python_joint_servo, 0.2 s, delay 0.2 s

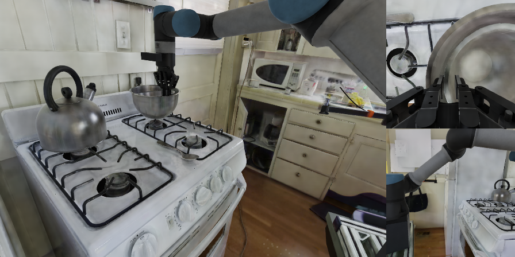R joints -210 -37 43 -96 -91 -98, 780 -297 143, -3 -1 -100, 93 -37 -2, 18. Camera 406 381 340, 31 -86 -41, -93 -37 6
arm.servo_j([-3.660, -0.640, 0.758, -1.667, -1.595, -1.714])
arm.gripper.move(0.018)

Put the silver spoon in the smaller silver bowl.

arm.servo_j([-3.661, -0.638, 0.750, -1.657, -1.591, -1.715])
arm.gripper.move(0.022)
